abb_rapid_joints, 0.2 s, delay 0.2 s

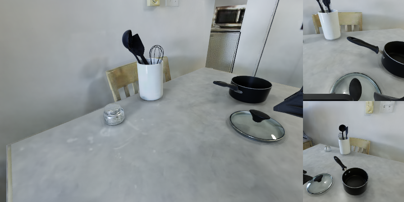R joints -7 86 30 39 1 1, 404 -48 117, 95 -12 -30, -13 -99 -1, 74. Camera 377 489 360, 67 -56 -50, -66 -75 -4
MoveAbsJ [-6.7,86.2,29.8,38.8,0.5,1.1], vmax, fine, tool0;
g_MoveTo 74.0;

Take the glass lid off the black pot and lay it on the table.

MoveAbsJ [-6.6,77.8,29.3,30.9,0.6,1.2], vmax, fine, tool0;
